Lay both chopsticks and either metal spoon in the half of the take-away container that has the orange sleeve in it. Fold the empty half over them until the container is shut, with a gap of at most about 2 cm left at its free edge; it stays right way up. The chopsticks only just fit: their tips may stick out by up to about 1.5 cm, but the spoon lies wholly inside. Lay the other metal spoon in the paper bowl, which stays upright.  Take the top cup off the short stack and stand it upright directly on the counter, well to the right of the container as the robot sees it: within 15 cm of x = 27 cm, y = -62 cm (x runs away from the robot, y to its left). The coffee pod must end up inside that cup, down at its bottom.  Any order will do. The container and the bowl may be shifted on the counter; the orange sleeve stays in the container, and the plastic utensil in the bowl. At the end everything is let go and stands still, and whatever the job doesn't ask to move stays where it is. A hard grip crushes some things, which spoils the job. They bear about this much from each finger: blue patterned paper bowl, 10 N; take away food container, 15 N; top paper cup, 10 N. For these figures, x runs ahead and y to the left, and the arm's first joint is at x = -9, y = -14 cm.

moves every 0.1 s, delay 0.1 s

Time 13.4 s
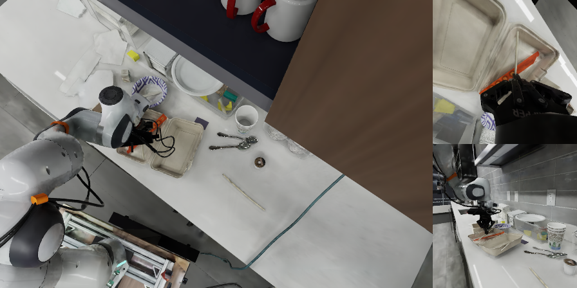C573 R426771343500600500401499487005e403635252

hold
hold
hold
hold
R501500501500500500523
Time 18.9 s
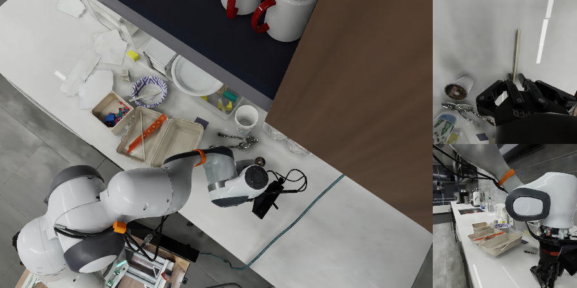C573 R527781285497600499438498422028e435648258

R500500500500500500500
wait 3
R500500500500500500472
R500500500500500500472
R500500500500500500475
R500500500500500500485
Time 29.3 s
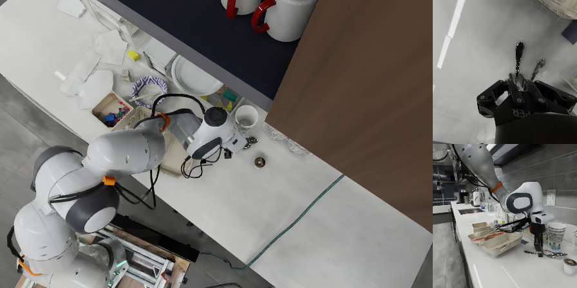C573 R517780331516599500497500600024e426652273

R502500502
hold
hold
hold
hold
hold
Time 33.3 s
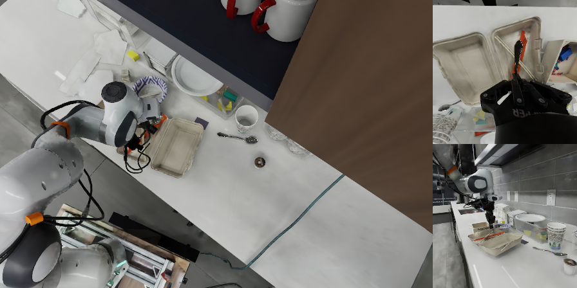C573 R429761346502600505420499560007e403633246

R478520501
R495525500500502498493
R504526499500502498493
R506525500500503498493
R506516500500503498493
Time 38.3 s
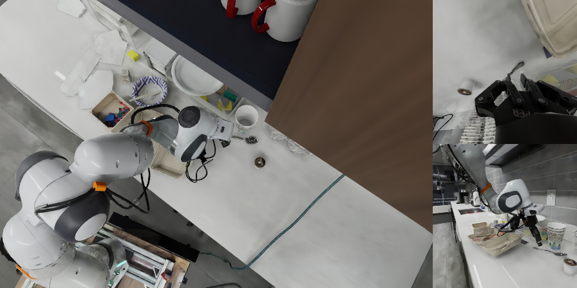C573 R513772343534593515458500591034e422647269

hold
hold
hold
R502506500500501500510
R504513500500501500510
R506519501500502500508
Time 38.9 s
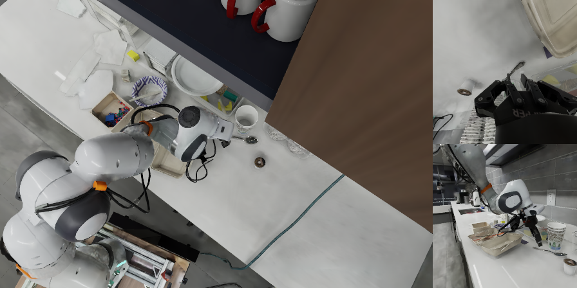C573 R513773343534593515459500591044e422648270

R508522502
R509521503
R508518504
R506511504
R504506504
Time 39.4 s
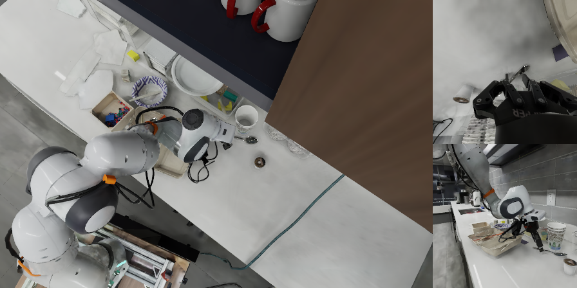C573 R515780343534593514460500592044e425652273

R503501503
R501500502
hold
hold
hold
R501500496500502501488
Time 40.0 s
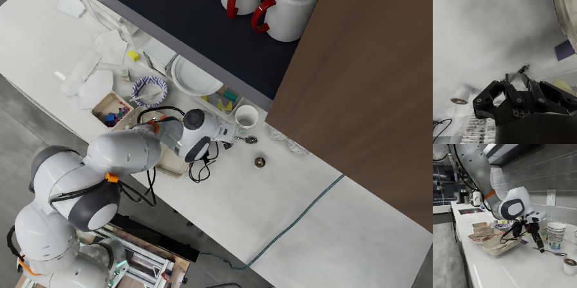C573 R515780344534593515460500592044e425653273

R502500491499503502488
R503499486499505503491
R503500482498506505500
R502500481497507506500
R502500480496507507500
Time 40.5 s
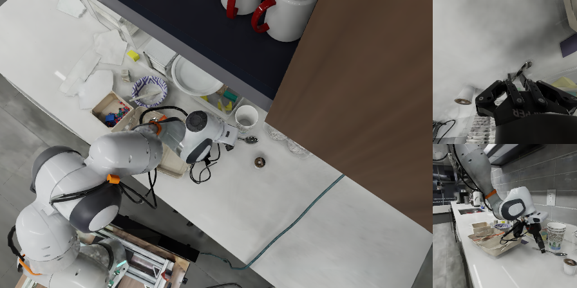C573 R518780341533593514464499593032e426653273

R502500480496507508500
R503500480496507508500
R504500481496507508500
R504500482496506507500
R501500487497504506500
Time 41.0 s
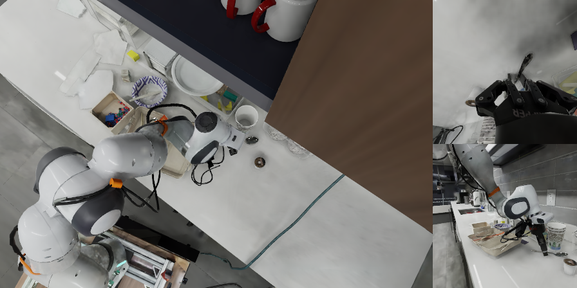C573 R522780335528595509472499596032e428653272

R498500492498503504500
R496500496498501503500
R495500497498501503500
R494500497498501503500
R495500497498501503500
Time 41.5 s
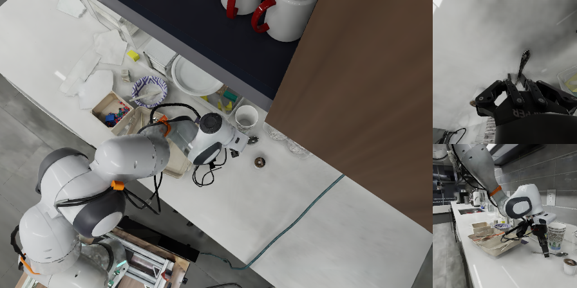C573 R522780334527596508474499597032e429653271

R495500497498501502500
R496500498
R497499498
R498499498
R498499498
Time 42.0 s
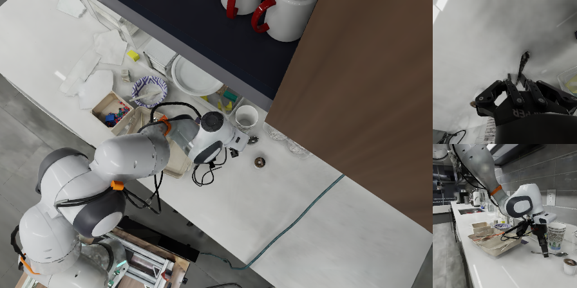C573 R522780334525597507474500597032e429653271

R498499499
R498499499
R498499499
R499499499
R499499498
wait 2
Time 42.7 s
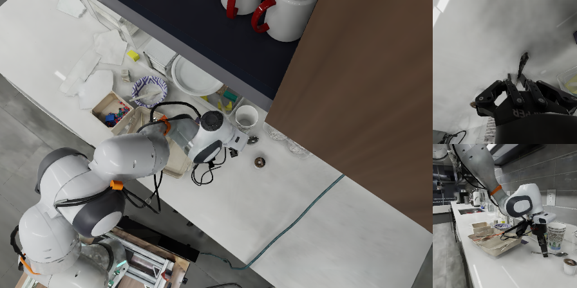C573 R521780334525597506475500597032e429653271

hold
hold
hold
hold
hold
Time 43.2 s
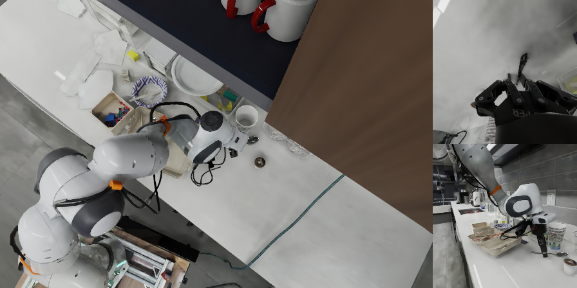C573 R521780333525597506475500597032e428652271

hold
R502499501
R502499502
R502499502
R502500502501500500468
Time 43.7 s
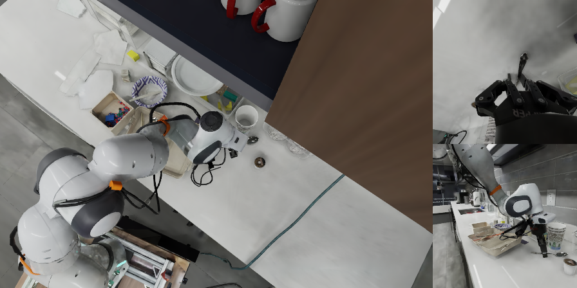C573 R521780333525597506475501597032e428652271

R502500502501500500468
R502500502501500500471
R502500501501500500481
R502500501501500500490
R502500501501500500492
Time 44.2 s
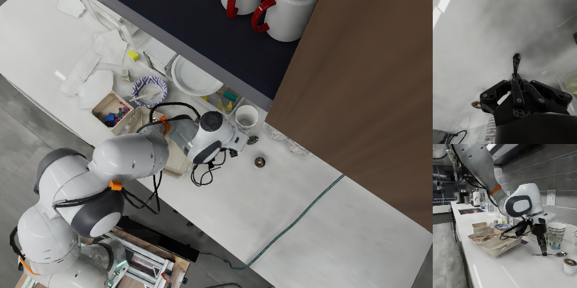C573 R521780333525597506475501597008e428652271

R501500501500500500492
R500501502500499500492
R500501502
R500501502
R500501502
hold
R501488497
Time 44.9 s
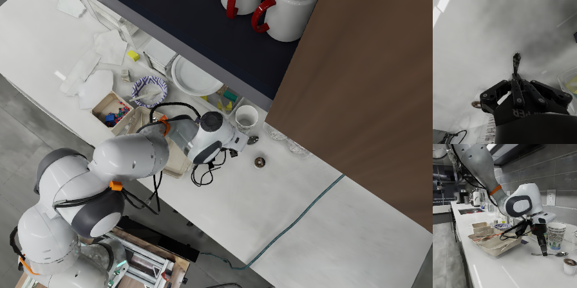C573 R521780333525597506475500597008e428651270

R501474492
R495453486500505502492
R487436480499510504492
R463433482498518507492
R440437489497524508492
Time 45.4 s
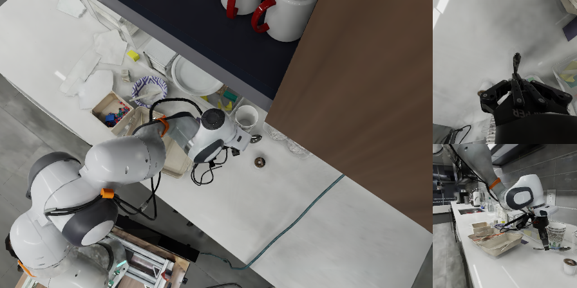C573 R522766332525597506481499598008e424647265

R419456502498530510492
R408472511498534511492
R408486519499537512492
R413493523499539512492
R422494532500541512492
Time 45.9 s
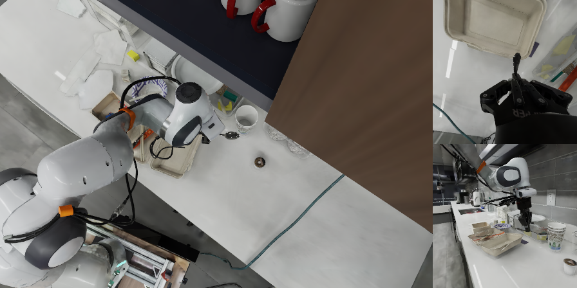C573 R492753340513599500521498598008e413639258

R427493541502542512492
R434492552503541511492
R439493559503539511492
R442499564503536509492
R443504566502534508492
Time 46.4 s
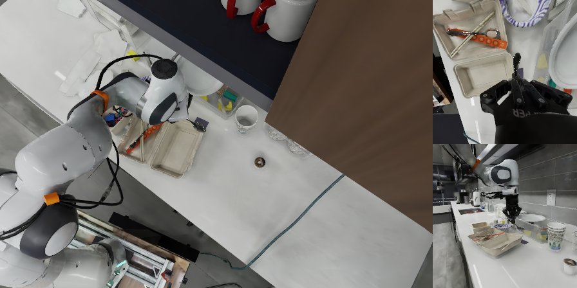C573 R466750359500600505564496577008e408640262

R442511566501527506492
R440514565500522505492
R439517564498514504492
R438519563498509503492e487531543
R440522560497506502492e487534543
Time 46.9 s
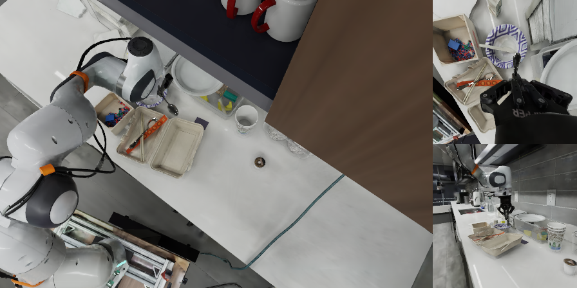C573 R443753383496599510580498560008e403646273

R442524557497504501492
R455525545496503501492
R466526535496503501492
R481528521496503501492
R491529511497503501492
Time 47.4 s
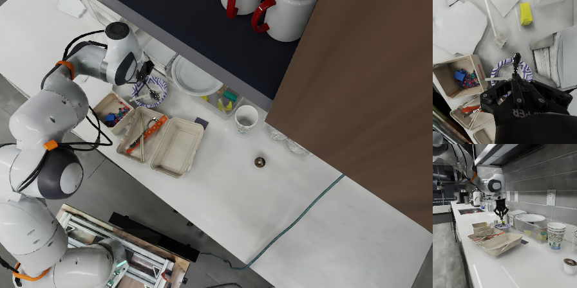C573 R426761399496599509581498559008e399655283

R496527505497503501492
R497525503498503501492
R497517504499503501492
R498510505
R498506505
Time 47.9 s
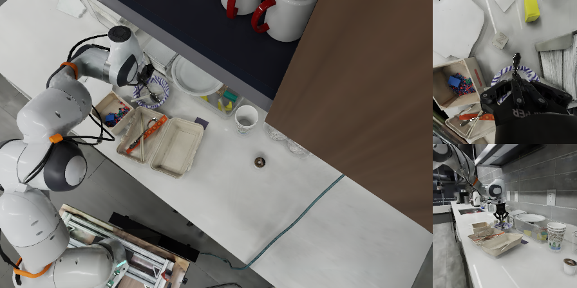C573 R425769399496600507581500559008e399659287

R498503505
R497503504
R497504504
R497504503
R498503502
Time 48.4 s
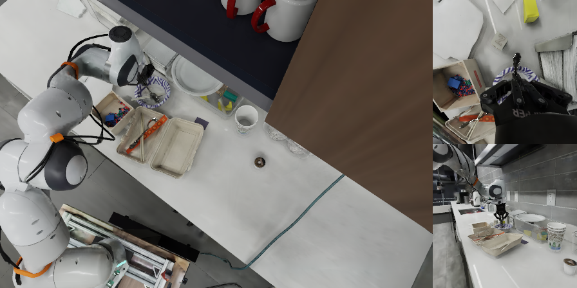C573 R425769400495600507582500557008e399660288

R499502501
hold
R499501499
R499501498
R499501498
R499501498
R499501498
R499501498
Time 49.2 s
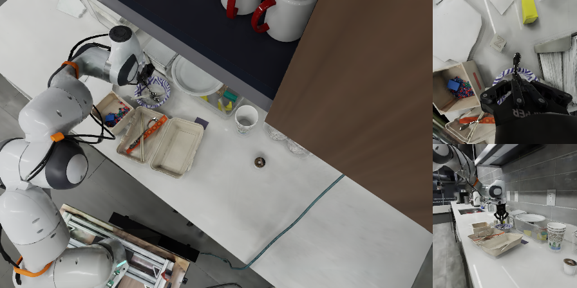C573 R425769401495600507582500557008e399661288

R499501498
R499501498
R499501498
R499500498499500500532
R499499498499500500532
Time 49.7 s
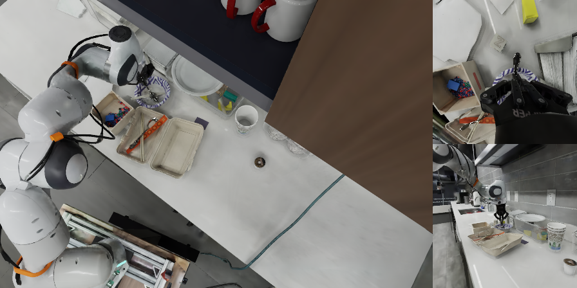C573 R425770401495600507582500557008e398661288

R500488498500500500531
R503474498500500500522
R511466491501496499513
R518462483502492497500
R533462464504480495500
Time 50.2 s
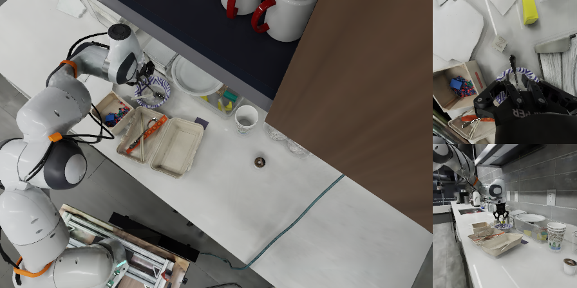C573 R425766401495600507582500558040e399658286

R546464446505470492500
R555466434509460490500
R559467428512453490500
R557466428515448490500
R551466432516448491500
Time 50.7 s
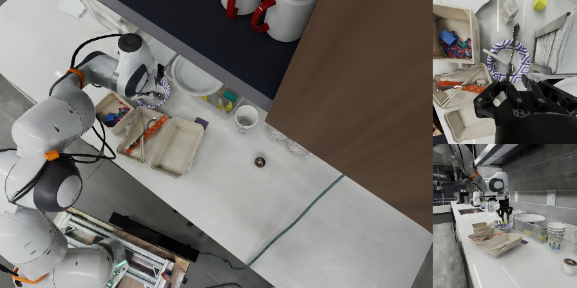C573 R446757384500599514548488587040e403647274

R531472449513461494500
R524473457513463496500
R512478472511471496500
R518478472513467496500
R517481477511473496500
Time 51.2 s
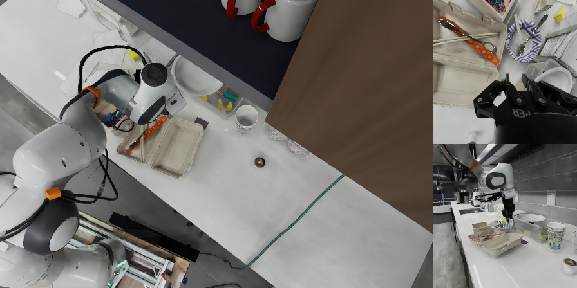C573 R458750369494597525506475597040e409638259

R524484471513469497500
R521487473511474497500
R525489466512469499500
R518489470510473499500
R522493462511468501500
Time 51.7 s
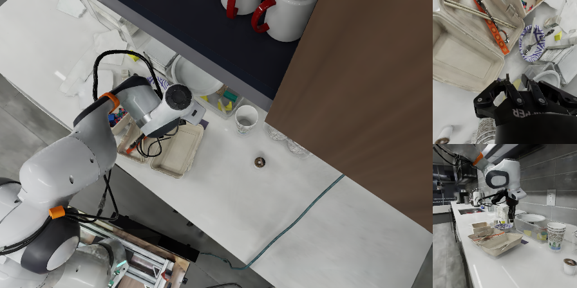C573 R468748360484593534475463589040e412637254

R516493469509474500500
R523497459511466501500
R531503449513459503500
R540510438515453506500
R548519434514455507500
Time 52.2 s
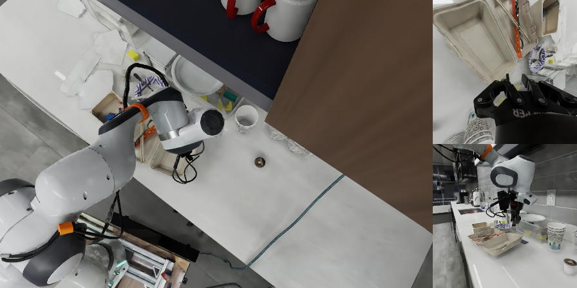C573 R475749343463586534444450566040e419638252

R549527436512458507500
R535531455509468504500
R522533472505476502500
R510523488502484500500
R505511496501489499500
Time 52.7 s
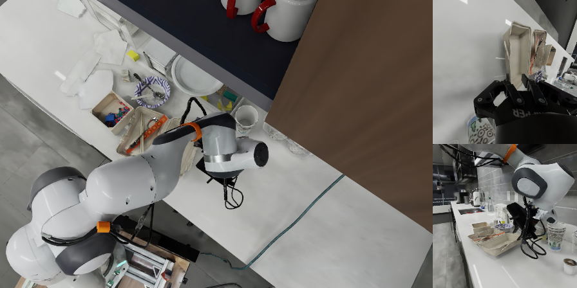C573 R486760325444579527430438536040e431645257

R505501498501493498500
R506496497501495498500
R506495496500496498500
R505496495500497498500
R504497494499497498500
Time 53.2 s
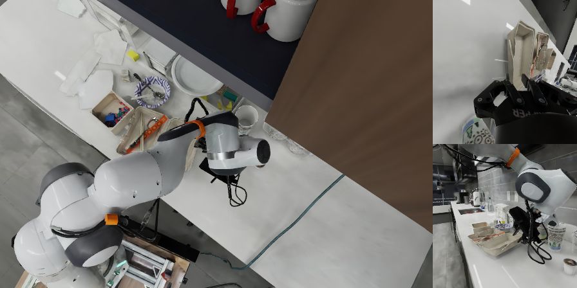C573 R486761326444579525428438532040e433647259

R503498495
R501499497
hold
hold
hold
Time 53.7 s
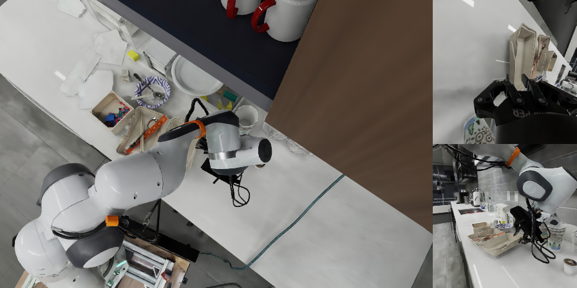C573 R487761325444579523427439531040e433647259

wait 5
R494506502
R489514504
R483522506
R481529508
R483531509
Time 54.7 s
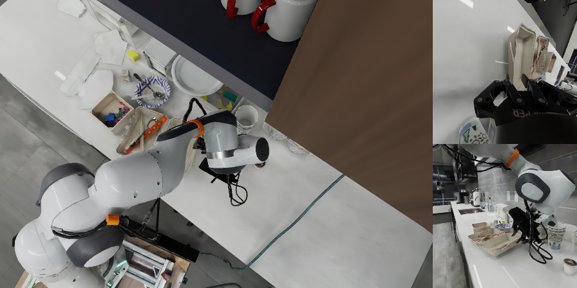C573 R483763325442579522427438531040e433647260

R485530510501502498500
R491524509502503498500
R497517508502503498500
R501512506502503498500
R503509506502502498500
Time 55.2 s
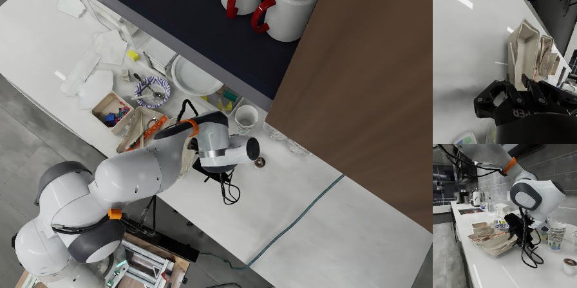C573 R479769326442579521427439531040e432648261

R503509506502502498500
R503509506502502498500
R502508504
R501506502
R501504501
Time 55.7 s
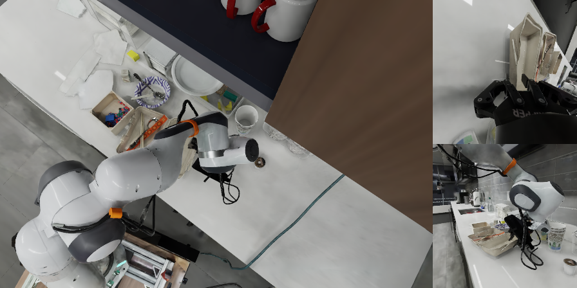C573 R479771328444579524427439531040e432648261

hold
hold
hold
hold
hold
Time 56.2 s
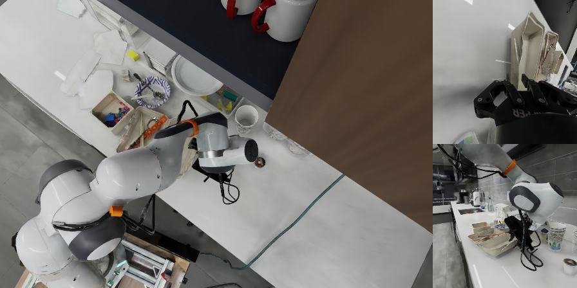C573 R479771328444580524427439531040e432648262

hold
hold
R500499500499500498477
R500500500497500495477
R500500500496500492480
R498500498495500490490
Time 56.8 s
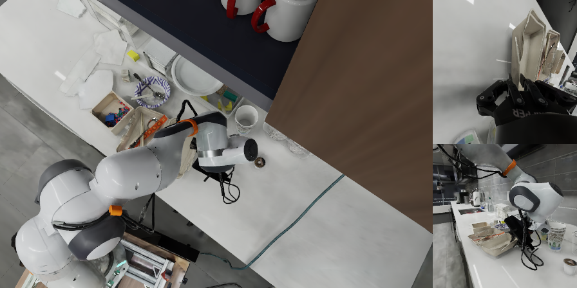C573 R480772329447581524425442531017e432648262

R496498495495500492500
R495496493496501495500
R496495492497501498500
R498495491497501499500
R499496491497501499500
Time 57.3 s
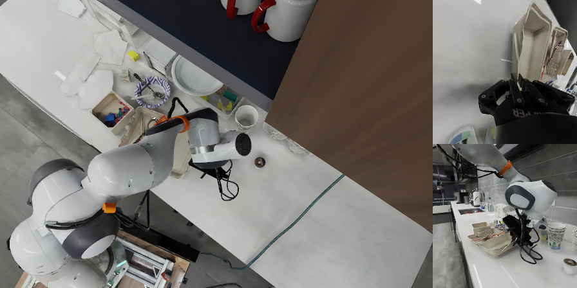C573 R480772330452585522421447532017e429646262

R498497492497501499500
R498496494
R498497497
R498498499
hold
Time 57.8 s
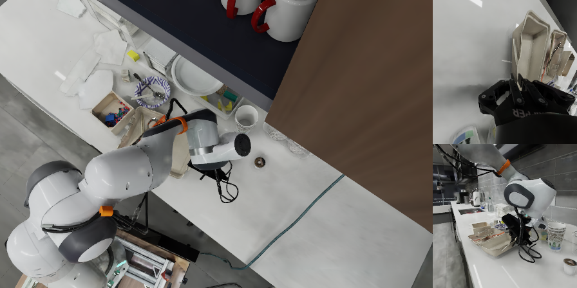C573 R480771327453586520421448534017e428645261

hold
R500502502
R500502502
hold
hold
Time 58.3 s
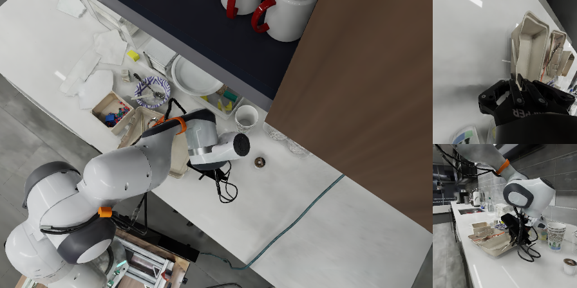C573 R479771328453586520421449534017e427645260

hold
R502501500
R502501500
R501496500497500491500
R501490500493500483500
R496480501490500475500
R490470502489500470500
R486462501489500469500
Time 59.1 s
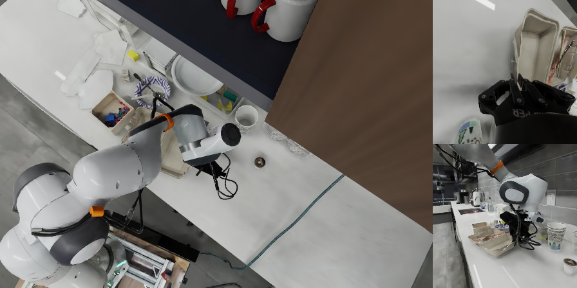C573 R482770329473596510412471538017e422641257

R485460497490500469500
R485461495491501470500
R486464493491501470500
R488469493492501473500
R490472494493501476500
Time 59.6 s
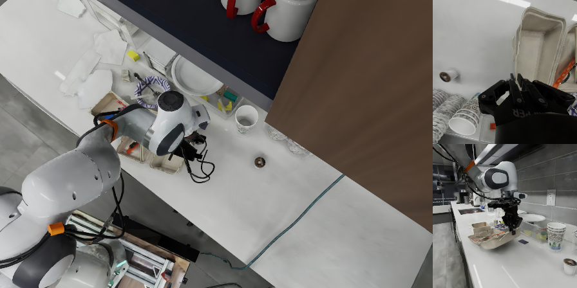C573 R478755331516599495409516537017e411634247

R494482493496502485500
R496491492497502493500
R499496490497502498500
R501499489497502500500
R501499490497502500500
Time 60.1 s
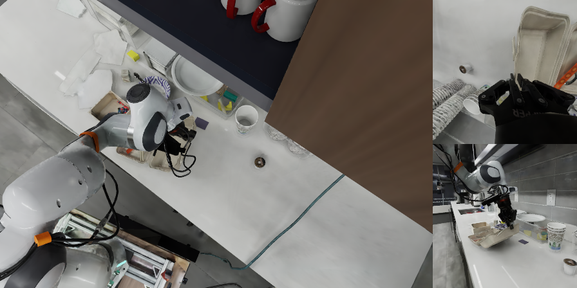C573 R476751331529596493412529537017e408633243

R500499490497501500500
R500499491
R500498493
R500498496
R500499498
